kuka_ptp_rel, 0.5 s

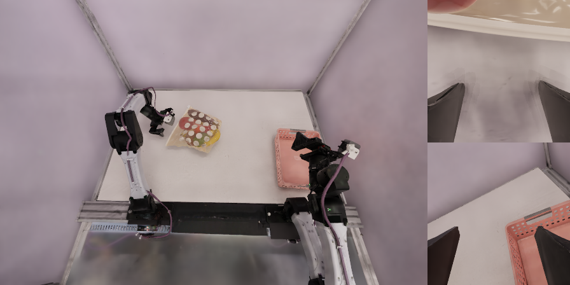R joints 3 12 29 -13 16 24, 224 -326 276, 97 -22 6, -18 -89 -42, 87. L joints 6 132 108 -71 31 115, 434 295 30, -6 -56 -82, -96 26 -10, 87. Camera -122 16 838, 50 2 -87, 2 -100 -1

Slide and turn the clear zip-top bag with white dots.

L: PTP_REL {A1 -0.03, A2 0.09, A3 0.00, A4 0.10, A5 0.00, A6 -0.16}
